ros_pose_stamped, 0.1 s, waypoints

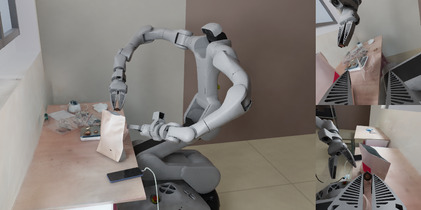R 273 -10 211, 28 77 -57, 96 -27 10, 22. L 196 106 118, 22 -92 -32, -89 -5 -46, 103. Base. Camera 664 1619 834, -34 -88 -34, -93 36 0
right_pose: {position: {x: 0.2725, y: -0.0098, z: 0.2106}, orientation: {x: -0.691, y: -0.554, z: -0.396, w: 0.243}}
right_gripper: {position: 0.0222}
left_pose: {position: {x: 0.1962, y: 0.1063, z: 0.1184}, orientation: {x: 0.491, y: -0.647, z: 0.535, w: 0.235}}
left_gripper: {position: 0.1032}
base: {forward: 0.0000, left: 0.0000, turn_left: 0.000}

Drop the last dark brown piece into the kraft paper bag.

right_pose: {position: {x: 0.2694, y: 0.0034, z: 0.2131}, orientation: {x: -0.695, y: -0.532, z: -0.411, w: 0.255}}
right_gripper: {position: 0.0189}
left_pose: {position: {x: 0.1962, y: 0.1064, z: 0.1180}, orientation: {x: 0.493, y: -0.648, z: 0.533, w: 0.230}}
left_gripper: {position: 0.1041}
base: {forward: -0.0001, left: 0.0000, turn_left: 0.000}
